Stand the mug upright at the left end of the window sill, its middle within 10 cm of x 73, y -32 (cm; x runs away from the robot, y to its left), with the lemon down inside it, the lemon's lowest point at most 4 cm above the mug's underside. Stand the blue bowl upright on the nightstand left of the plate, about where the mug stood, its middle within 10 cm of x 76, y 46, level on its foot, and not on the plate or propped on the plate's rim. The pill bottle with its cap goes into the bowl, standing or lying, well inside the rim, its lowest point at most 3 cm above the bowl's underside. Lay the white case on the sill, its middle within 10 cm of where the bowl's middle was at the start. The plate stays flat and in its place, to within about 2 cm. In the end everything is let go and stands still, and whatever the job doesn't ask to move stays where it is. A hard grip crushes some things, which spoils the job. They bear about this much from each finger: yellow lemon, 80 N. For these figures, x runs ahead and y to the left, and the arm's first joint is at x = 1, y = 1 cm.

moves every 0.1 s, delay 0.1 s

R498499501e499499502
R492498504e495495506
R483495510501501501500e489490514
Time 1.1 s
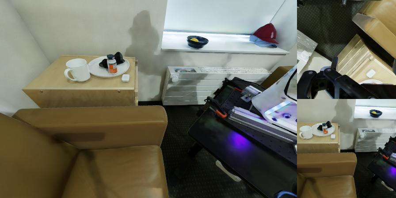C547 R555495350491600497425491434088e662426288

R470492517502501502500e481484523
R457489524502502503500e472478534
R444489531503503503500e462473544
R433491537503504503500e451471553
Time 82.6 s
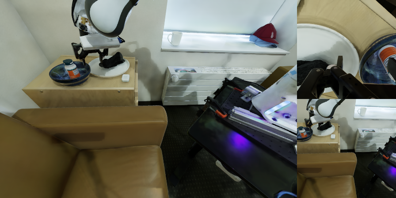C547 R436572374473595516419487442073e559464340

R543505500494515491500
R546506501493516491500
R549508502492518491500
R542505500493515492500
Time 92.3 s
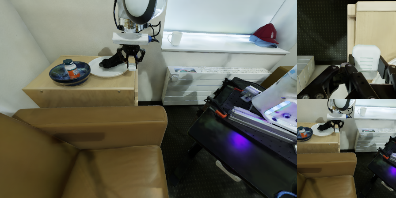C547 R482578381500600500400500498042e573445343

R498500500
R498501500
R498501500
R498502500
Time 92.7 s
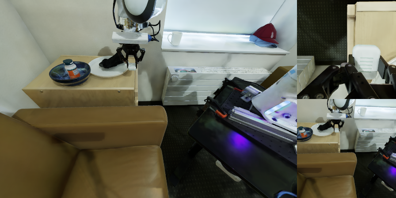C547 R482578381500600500400500498042e573445344

R499502500
R502502507500501500490e499502503
R511501527500505500490e503502510
R526500557500511500490e510501522
R547499592500518499490e519501535
R570498621500525499490e528500546
R557498594501520500490e523500535
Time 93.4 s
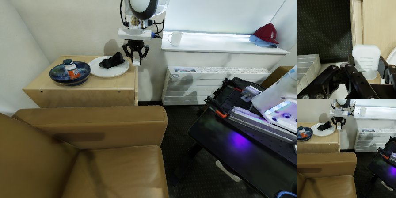C547 R493577401500600499401500513042e577445351

R573497601501522500490e530499537
R592496605501526500490e538498538
R571495578500521500490e529497528
R597494590500526500490e540496532
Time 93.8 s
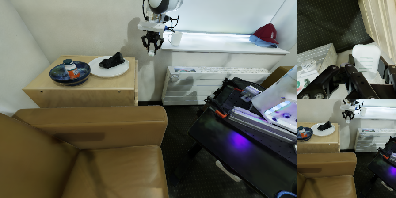C547 R518577434500600499407500536042e587446363

R620492593500530500490e549495532
R594493568500523500490e538495522
R617492570500527500490e547494523
R629491563500528500490e551494520
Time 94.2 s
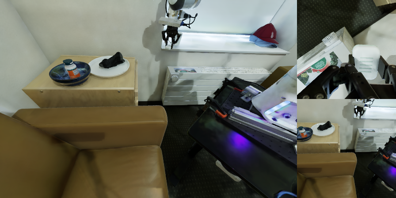C547 R551576459500600499419500559042e600445373

R597492543500522499490e538494512
R611492540501524499490e543494511
R612492532501523499490e544494508
R615492526501524499490e544494506
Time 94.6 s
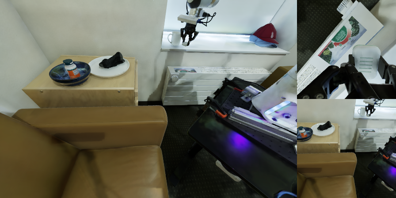C547 R586575474500600499435500576042e614445378

R605493519500522499490e540494503
R575494509500516499490e528495500
R537495501500510499490e514495498
R509495498500505499490
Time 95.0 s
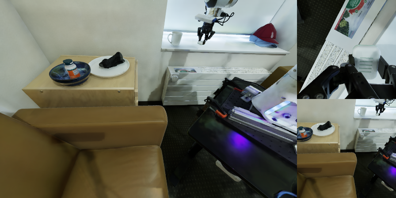C547 R616574479500600500450500587042e624445380

R495496496
R494496496
R497496496
R499496497
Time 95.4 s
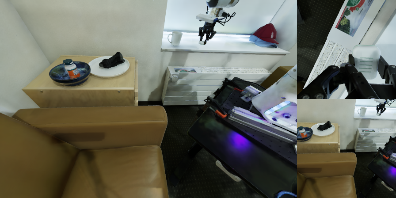C547 R614574479499600499451500587042e625444380

R501497497
R502498497
R502499497
R503500497
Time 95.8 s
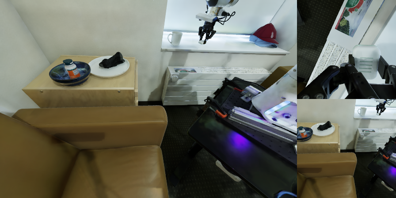C547 R614573479499600499453500588042e625444379

R503500498
R502500499
hold
hold
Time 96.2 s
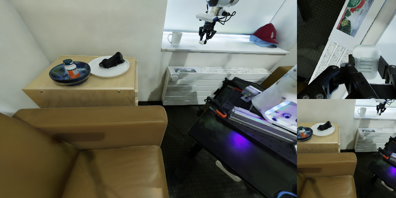C547 R614573478500600499452501588042e625443379

hold
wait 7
R499502510
R498503519
R496507533
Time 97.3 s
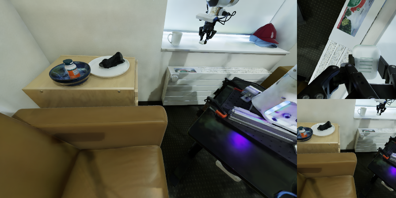C547 R614572479500600500452501588042e625444380

R494512545
R493517551
R493526549
R494531543
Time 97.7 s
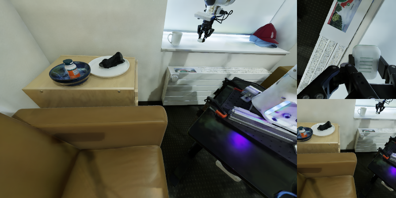C547 R613573489500600501452499588042e624450384

R496533536
R497531530
R497526526
R498520520
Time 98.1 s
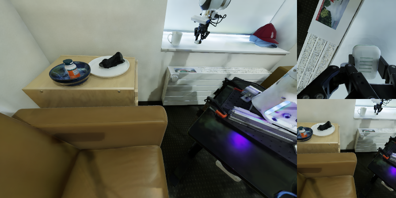C547 R612580497500600501452499588042e623460389

R499517514
R499516509
R500517506
R500517505
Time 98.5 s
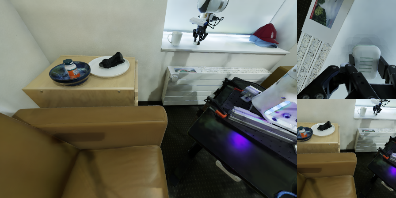C547 R612583499500600501452499588042e623465392

R500518504
R501517504
R501515504
R501512504
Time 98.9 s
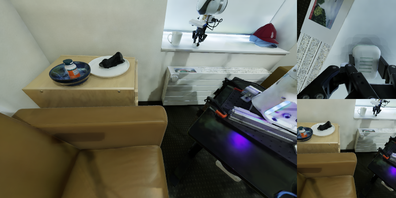C547 R612585499501600500452500588042e623466392

R500509505
R500508505
R500508504499500501522
R501508504499500501522
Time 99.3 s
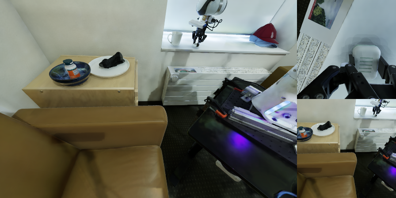C547 R612586500501600501452500588042e623468393

R501508503499500501522
R501506502499500501515
R500503501499500501506
hold
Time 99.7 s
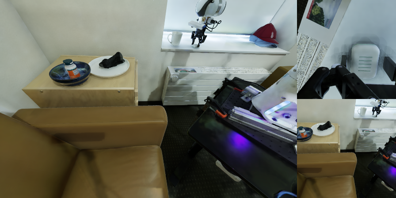C547 R612588501501600500452500588064e623470393

hold
R500498499
R499499498
R498499498
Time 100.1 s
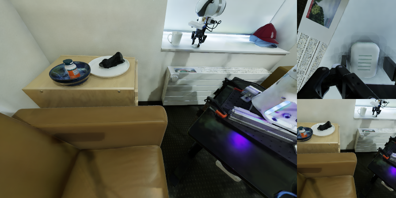C547 R612588501501600500453501588064e623470394

R498500498
R497500498
R498500498
R498500498
R499500498
R500500498
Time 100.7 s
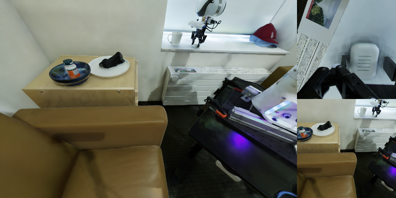C547 R612588501500600500452500588064e623470394

R500500498
R500500498
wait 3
R500498500
R500498500
R500498500
R500498500
R500492500
R500486499
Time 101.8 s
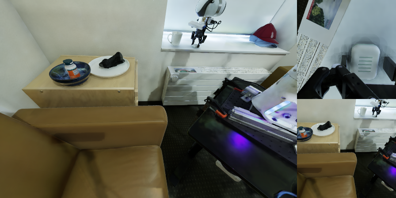C547 R612588501500600499452500588064e623469393

R501473495
R501461491
R503451481499500499512
R504444472499500499512
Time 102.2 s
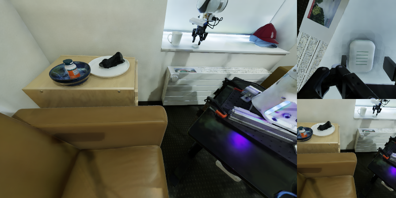C547 R612579501500600501452499588067e624463391

R504446465499500499518
R505450461498500499509
R505462464498500499512
R504472470
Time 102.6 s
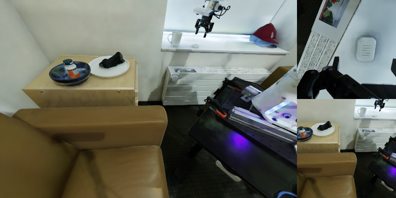C547 R613564493500600501452499588085e624451384

R503485480
R502494487
R501499493
R501501498
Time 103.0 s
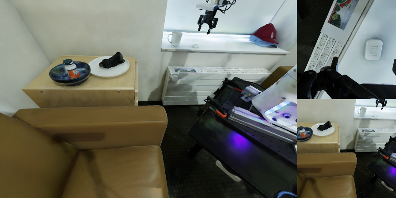C547 R613560488500600499452500588088e625445380

hold
hold
R500499502
R500499502
